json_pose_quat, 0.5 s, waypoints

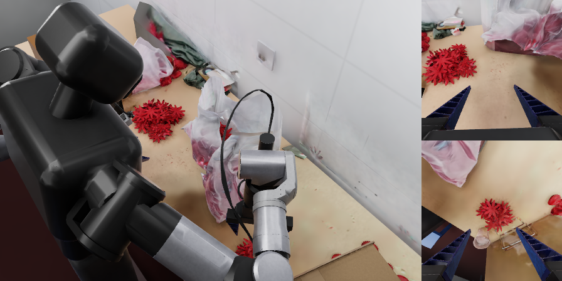R 305 -274 147, 0 1 -100, 70 -72 -1, 103. L 231 220 97, 78 -13 -61, -16 -99 1, 103. Camera -114 -619 1141, 40 52 -75, 80 -61 0
{"right": {"position": [0.305, -0.274, 0.147], "rotation": [0.003, -0.926, -0.377, 0.001], "gripper": 0.103}, "left": {"position": [0.231, 0.220, 0.097], "rotation": [0.038, 0.895, -0.070, 0.440], "gripper": 0.103}}

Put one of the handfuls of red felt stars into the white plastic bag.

{"right": {"position": [0.297, -0.305, 0.134], "rotation": [0.000, -0.926, -0.378, 0.000]}}
